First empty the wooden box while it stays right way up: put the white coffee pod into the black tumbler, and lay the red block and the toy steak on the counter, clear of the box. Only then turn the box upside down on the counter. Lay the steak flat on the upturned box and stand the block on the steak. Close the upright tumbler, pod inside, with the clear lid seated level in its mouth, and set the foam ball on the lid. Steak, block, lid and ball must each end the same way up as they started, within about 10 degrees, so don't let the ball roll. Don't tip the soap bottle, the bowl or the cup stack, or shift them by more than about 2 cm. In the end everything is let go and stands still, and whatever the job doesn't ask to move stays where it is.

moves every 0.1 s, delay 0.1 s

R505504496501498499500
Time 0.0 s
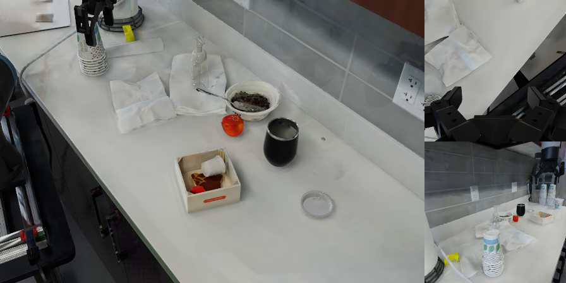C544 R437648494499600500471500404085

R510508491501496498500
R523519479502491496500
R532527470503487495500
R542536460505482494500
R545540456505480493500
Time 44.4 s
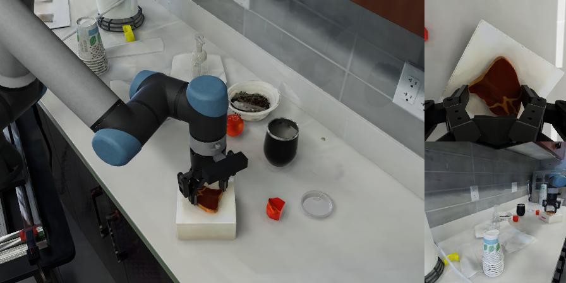C544 R498710427500600500414500448066

R501493500500500500516
R500486500500500500511
R506474501
R512467501
R529473502500501500488
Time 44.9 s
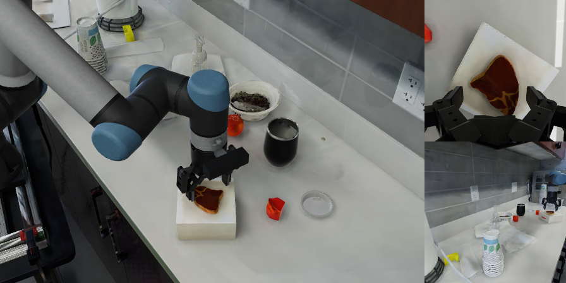C544 R499705427499600500414500448082

R540485502500501500488
R558502504500501500488
R566510505
R568515506
R562514506
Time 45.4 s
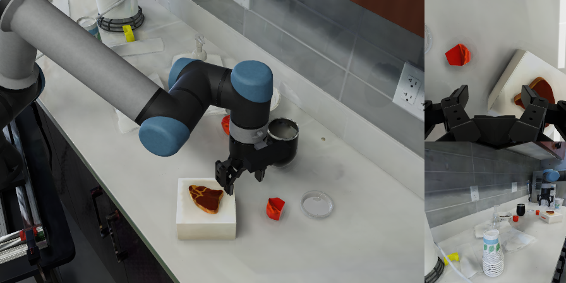C544 R521702427500600500414500449069

R544511505
R530508504
R512503503
R505501503
R500500503
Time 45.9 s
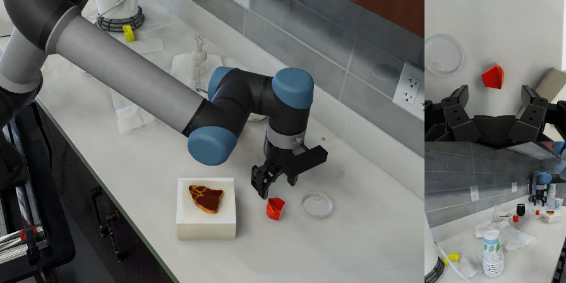C544 R537706428500600500414500449069

R500500503
R500500503
R500500503
R500500502
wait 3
R500505500500502500491
R501510500500504500491
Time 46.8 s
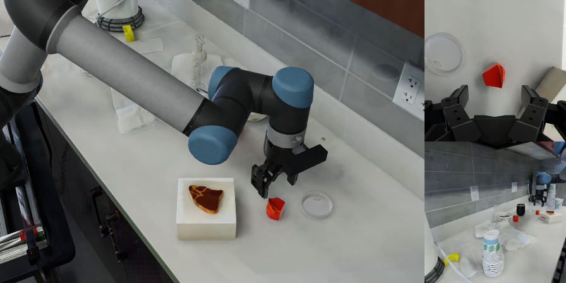C544 R537706428500600500414500450068

R501523501500507500491
R502533501500508500500
R501536501500506500500
R501531500
R499523500
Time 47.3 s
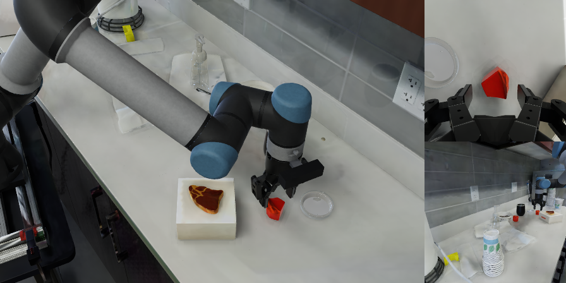C544 R538718428500600500409500458059

R499518500
R499510500
R500506500
R499502500
R499502500
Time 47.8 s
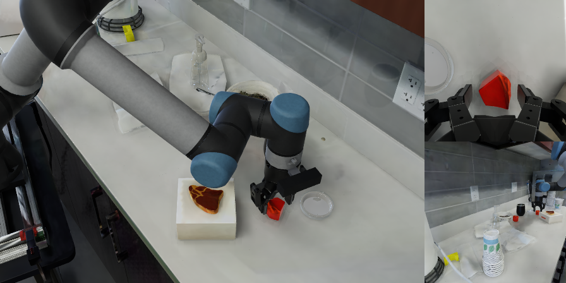C544 R538722429500600500409500458059

hold
hold
hold
R500501500500500500460
R500500500500500500460
R500500500500500500460
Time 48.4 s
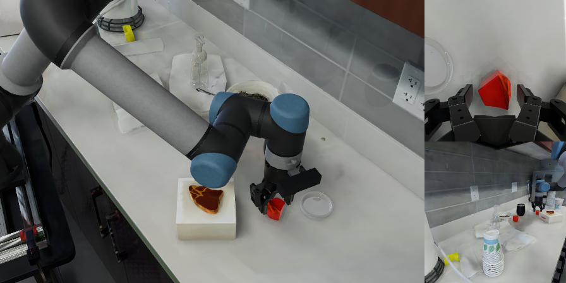C544 R538722429500600500409500458043

R500499500500500500460
R500493500500500500463
R500486500500500500464
R494469499500498500464
R489457498500497500490
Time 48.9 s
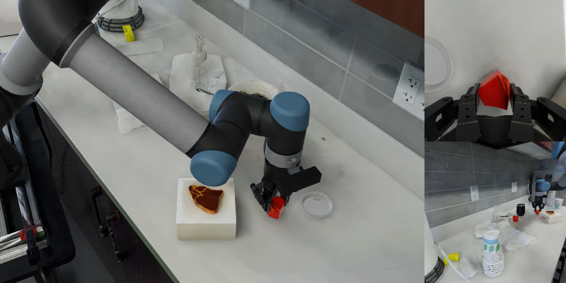C544 R537719429499600500410499457036

R471450497500491499490
R456453495500488499490
R440457494500483499490
R436460493500483499490
R437466494500483499490
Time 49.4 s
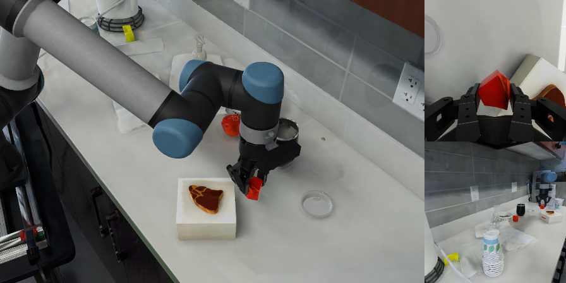C544 R520702428499600501418500443036

R443471494499485499490
R457489495499488500490
R467505496499491500490
R482519497500495500490
R490521497
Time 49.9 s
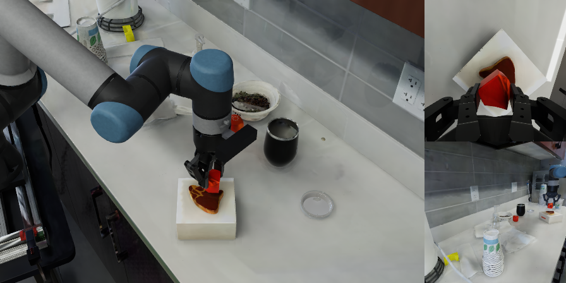C544 R499696427499600500431500428037

R498517498
R499513498
R500506499
R500503499
hold
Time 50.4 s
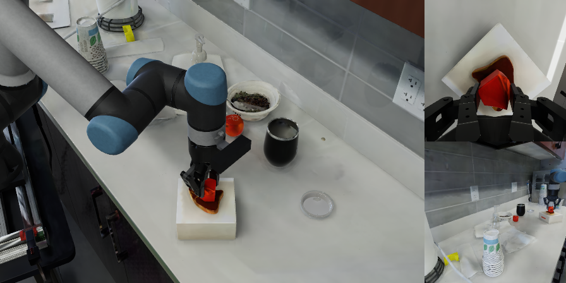C544 R497703426500600500432500427037

hold
R500500499500500500523
R500500499500500500523
R500500499500500500523
R500500499500500500517
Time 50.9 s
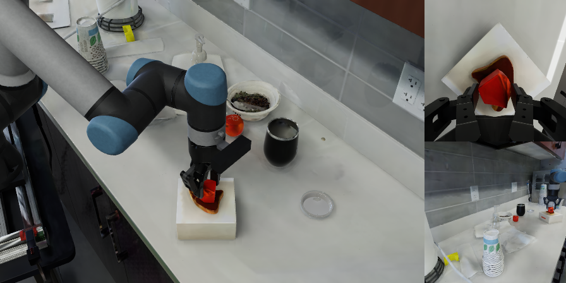C544 R497703426500600500432500427049

R500493499500500500505
R500486499
R501470500
R503458500
R513459501500498499500
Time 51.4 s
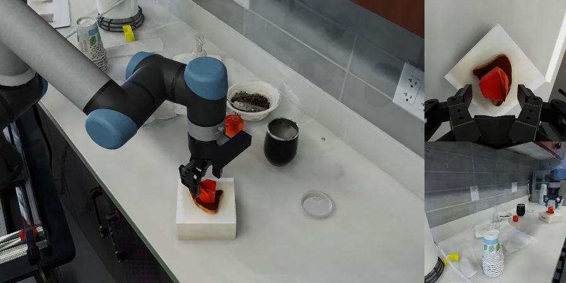C544 R497695426499600501432500427059

R523468502500495499500
R539490504500492499525
R550504506500489500525
R561519507500487500524
R566523508500485500512
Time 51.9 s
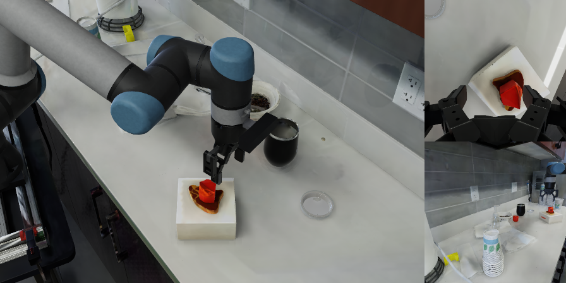C544 R512690427500600501440500420079

R569526508500485500500
R570526509500485500500
R569526509500485500500
R569527509500485500500
R563525509500486500500
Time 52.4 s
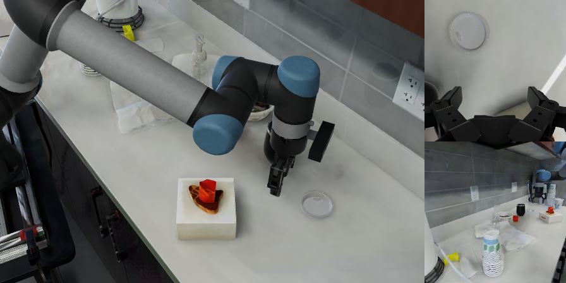C544 R542702429500600501459500409085

R557522508500488500500
R540516507500491500500
R528511505500494500500
R512505504
R505501503
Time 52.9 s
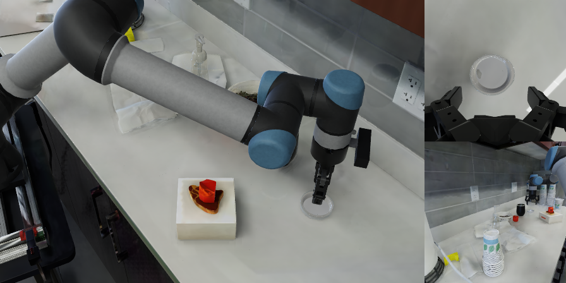C544 R562710431500600501473500404085

R500499503
R500499502
R500499502
R500499502
R500499502
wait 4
R500500500500493500500
R500502500500486500500
R500506501500471500500
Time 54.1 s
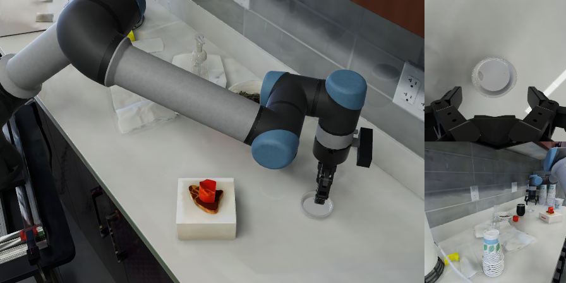C544 R563710432500600501478500402085

R500510501500460500500
R500514501500451500500
R500515501500450500500
R500517501500452500500
R500518501500453500500
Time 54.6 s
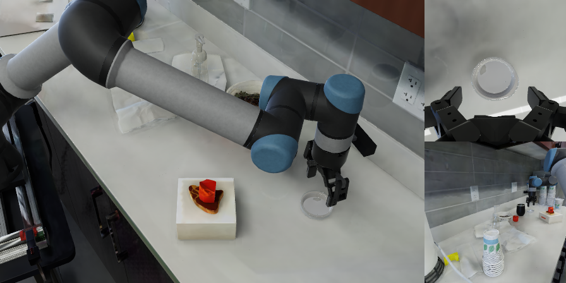C544 R563713432500600500541500409085

R500526501500469501500
R500533501500483501500
R499532501500496501500
R499525500
R499514500
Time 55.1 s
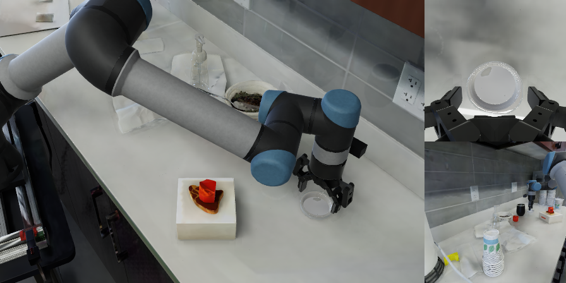C544 R563723432500600500572500430085

R500509500
R499505500
R499505500
R500505500
R500504500
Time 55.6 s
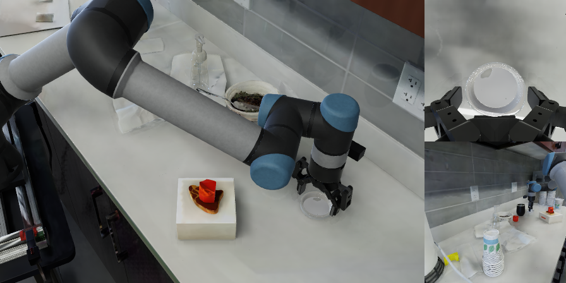C544 R563725432499600500572501430085

R500503500
hold
hold
hold
R500500500500500500460
R500499500500500500460
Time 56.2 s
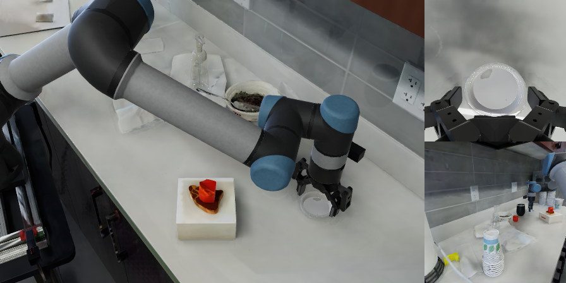C544 R563726432499600500572501430084

R500499500500500500460
R500497500500500500460
R500490500500500500460
R500483500500500500460
R500466499
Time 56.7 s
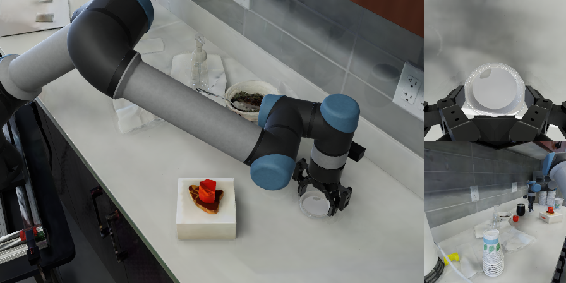C544 R562724433499600500572501430075

R501453499
R500442503
R499441506
R491448521500498499490
R485454533500495499490
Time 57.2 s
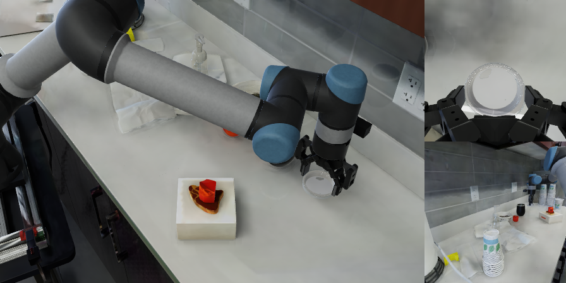C544 R562706434499600500572501431075

R476465551500493499490
R472470559500492499490
R471477561500492499490
R473478556500492499490
R481484540500495499490
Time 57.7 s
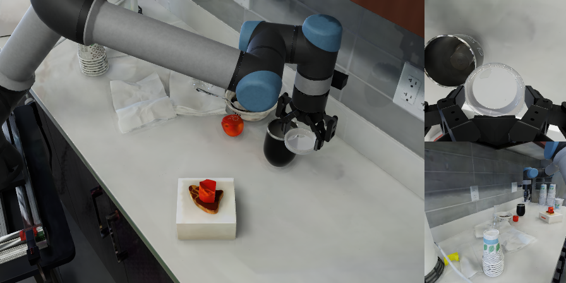C544 R550693459499600500580501440075

R487488527500496500490
R495493511
R497495505
R499495500
R500495500
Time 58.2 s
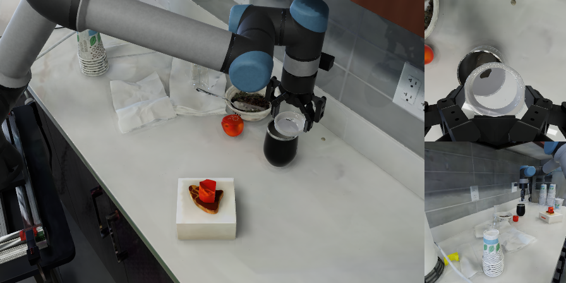C544 R547691466499600500582501442075

R500496500
R500496500
R499497500
R500498500
hold
hold
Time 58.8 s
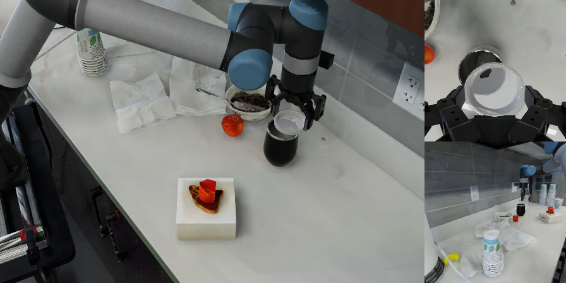C544 R547689466499600500582501442075

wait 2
R498503504
R496506509
R493513514
R492516517
R494516512
R497513507
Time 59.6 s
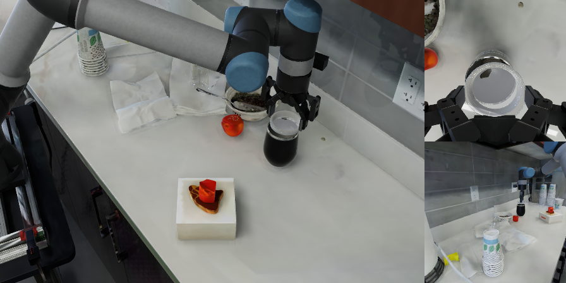C544 R545695471499600500582501443075

R499510502
R499511501
R499510501
R499510501
R499508501
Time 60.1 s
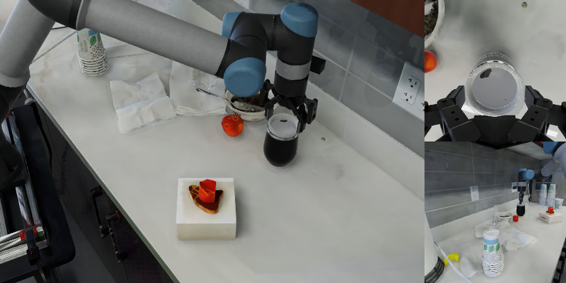C544 R545697472500600500582500443075

R499506500
R499505500
R499505501
R500504501
hold
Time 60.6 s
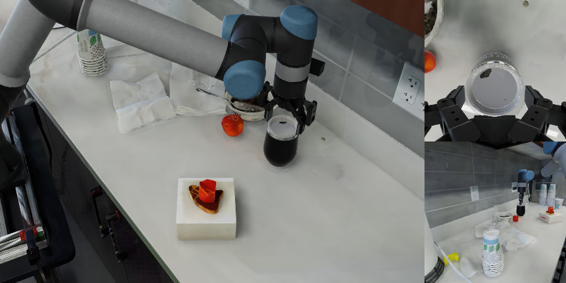C544 R544699472499600500582501443075

hold
hold
hold
R500500500500500499514
R500500500500500499510
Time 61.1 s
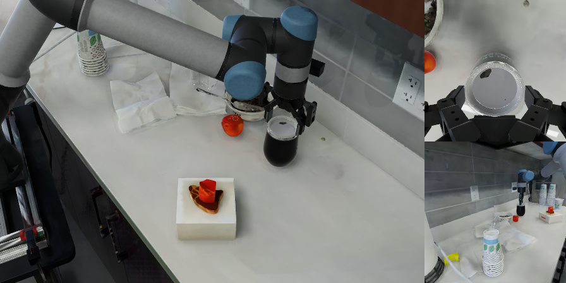C544 R544699472499600500582501443075

R500499500500500500510
R500497500500500500506
R500491500
R500485500
R495474503
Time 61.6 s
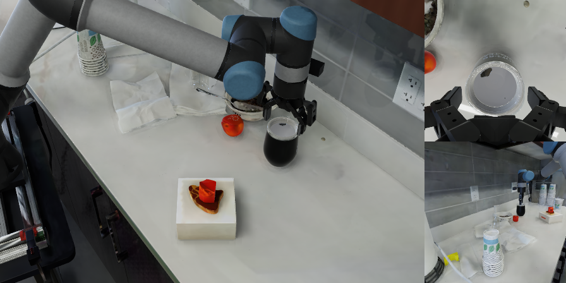C544 R544698472499600500582501443085

R490467506501499499500
R477477516503497498488
R468491523505495497488
R453511533506493496489
R447518537507492495500
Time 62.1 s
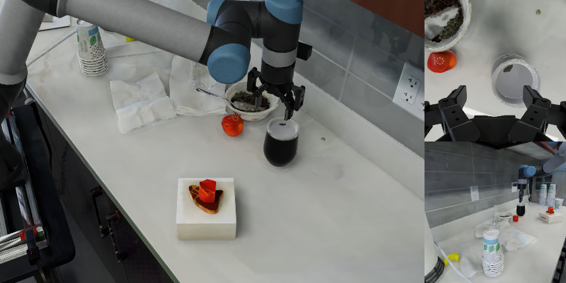C544 R536691478501600504584501446073

R445523538507492495500
R449521535507493495500
R464515526505495497500
R475509518504496498500
R490502508
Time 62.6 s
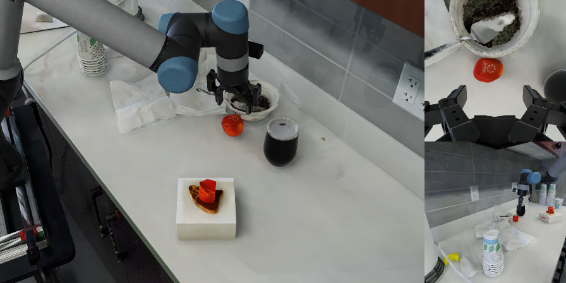C544 R514701493507599515589501455073

R495500503
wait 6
R501505502499499500500
R501512504499498500500
R503529507500497500500
R503541508
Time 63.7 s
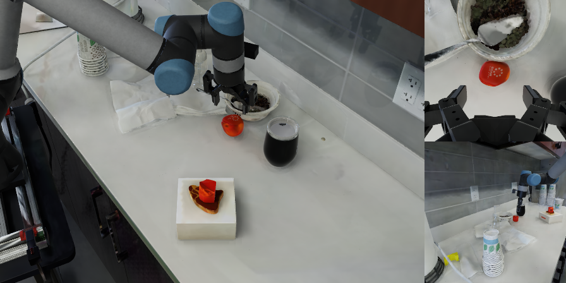C544 R513704495507599515590500457073

R503546508
R502542507
R501531505
R500524504
R499513502
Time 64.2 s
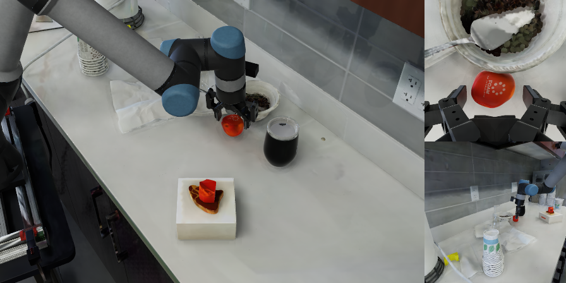C544 R515720498507598516591500459073

R499508501
R498503500
R498503500
R499503500
hold
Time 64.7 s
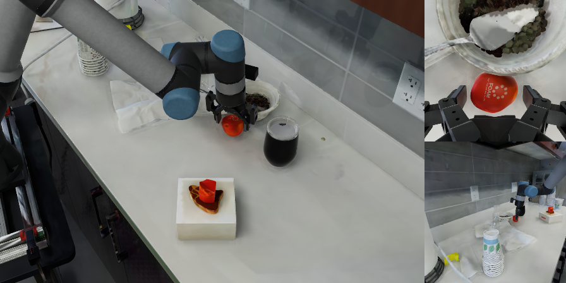C544 R515722498507598516591500458073

hold
hold
hold
R500499500500499500460
R500499500500499500460
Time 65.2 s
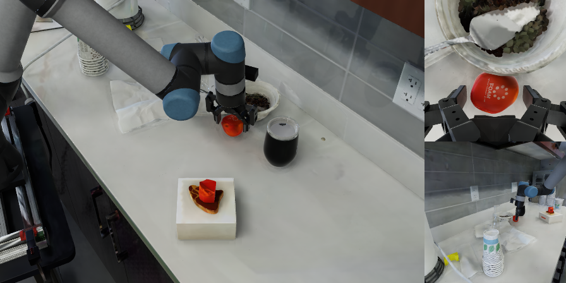C544 R514722498506598516591501458072

R500498500500499500460
R501498500500500499460
R500492497500500499460
R499487495500500499460
R496472489500500500460
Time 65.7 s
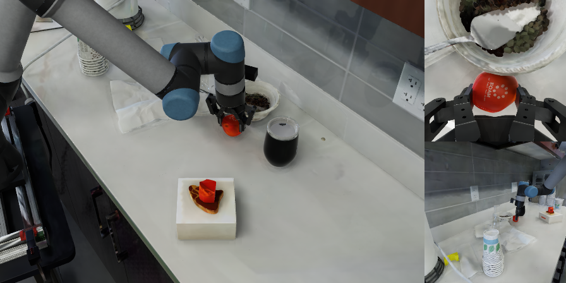C544 R514720498507598516591500459048

R493463485
R492453481
R492452480
R494449483
R496448487
